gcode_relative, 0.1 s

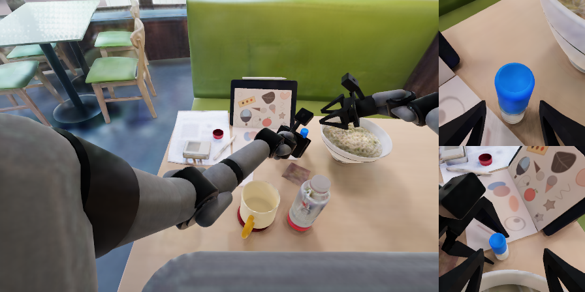R 614 -272 138, 32 77 -56, 92 -38 0, 57. L 602 -218 34, 53 -65 -54, -76 -64 2, 52. Base. Camera 64 60 565, 70 0 -72, 0 -100 0

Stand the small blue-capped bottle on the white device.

T1 G91 G1 X0.0 Y0.0 Z0.0 A0.0 B0.0 C0.0 S57.7
T2 G91 G1 X0.4 Y-1.8 Z-0.3 A-0.1 B0.1 C-0.1 S11.9
